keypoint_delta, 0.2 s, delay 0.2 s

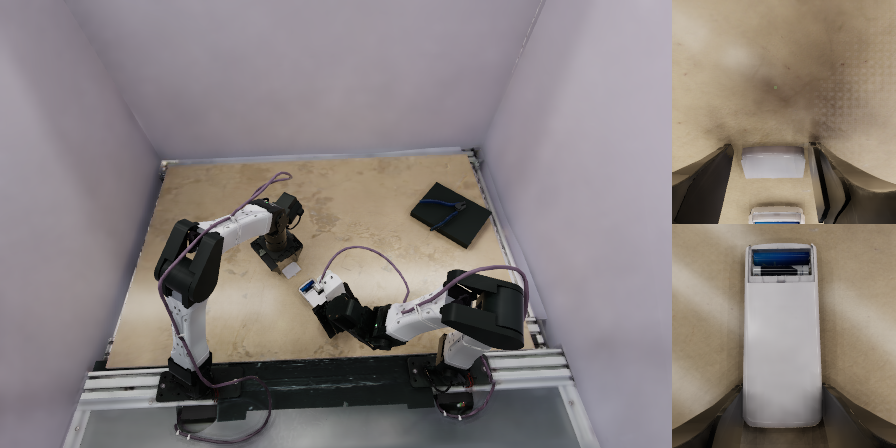R -30 926 346, -54 60 59, 74 0 67, 54. L -164 928 494, -11 99 12, 74 0 67, 60. Camera 945, -1 83 56, 100 2 0

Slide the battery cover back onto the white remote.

R503503498533507521474507468 L500499500462500467539500537
